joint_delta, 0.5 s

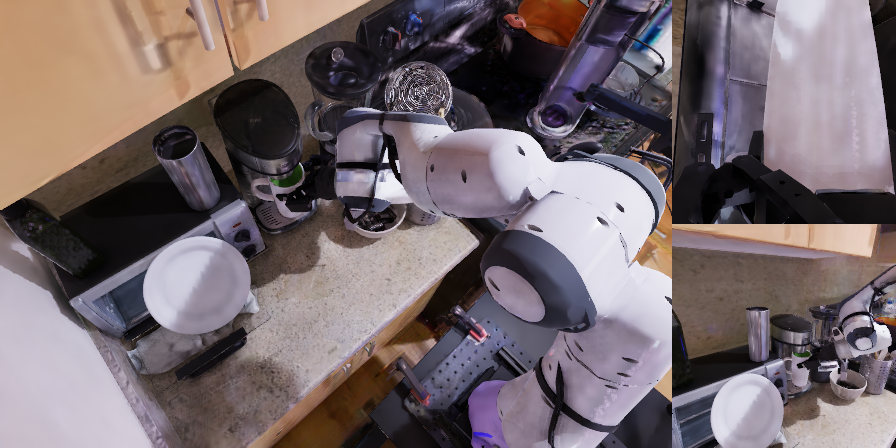R joints -6 17 3 -124 124 151 -144, 680 5 153, 79 35 -50, -40 92 1, 83. Camera 202 303 1006, 33 -32 -89, -70 -72 0

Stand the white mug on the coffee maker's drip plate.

R509544502541508507487460
